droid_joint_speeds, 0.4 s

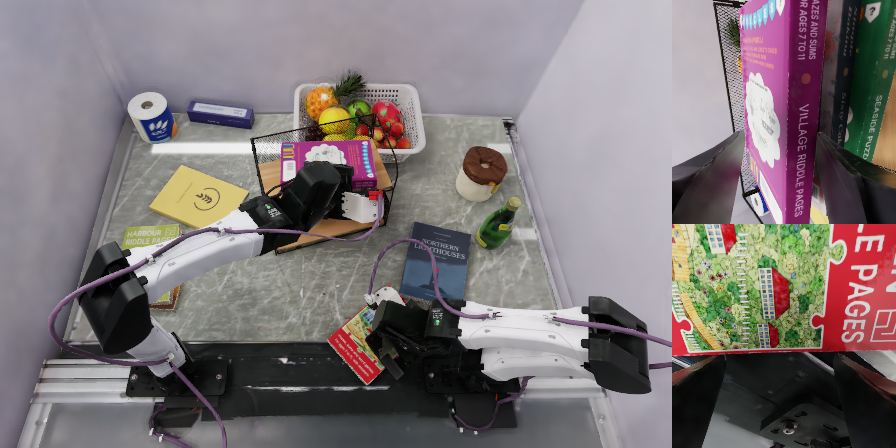R joints 72 60 25 -44 8 31, 51 -170 30, 21 17 -96, 64 -77 0, 88. L joints -53 90 74 -13 -19 61, 344 -4 264, 75 -46 -47, -55 -5 -84, 58. Camera -187 9 973, 51 -3 -86, -2 -100 3

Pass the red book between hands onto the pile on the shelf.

[0.04, 0.44, 0.24, 0.08, 0.10, 0.50, 0.02, -0.12, -0.10, -0.05, -0.03, -0.06, -0.04, 0.36]
